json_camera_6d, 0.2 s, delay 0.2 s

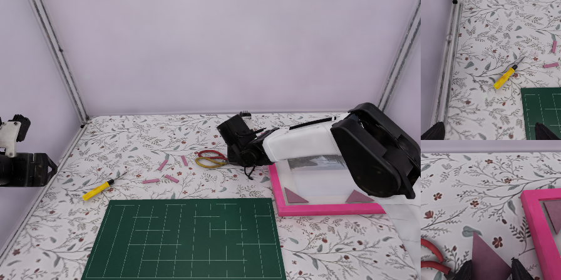R 107 24 863, 10 -7 99, 99 -1 -10, 35. L -389 66 620, 7 10 99, 100 -1 -7, 84. Camera 635, -5 -77 -64
{"right": {"position": [0.107, 0.024, 0.863], "rotation": [-0.017, -0.997, -0.070, 0.995, -0.010, -0.104], "gripper": 0.035}, "left": {"position": [-0.389, 0.066, 0.620], "rotation": [-0.001, -0.994, 0.105, 0.997, -0.009, -0.070], "gripper": 0.084}}

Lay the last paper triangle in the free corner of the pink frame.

{"right": {"position": [0.249, -0.023, 0.856], "rotation": [0.125, -0.980, -0.154, 0.968, 0.155, -0.198], "gripper": 0.031}, "left": {"position": [-0.389, 0.066, 0.620], "rotation": [-0.003, -0.995, 0.104, 0.997, -0.010, -0.071], "gripper": 0.085}}
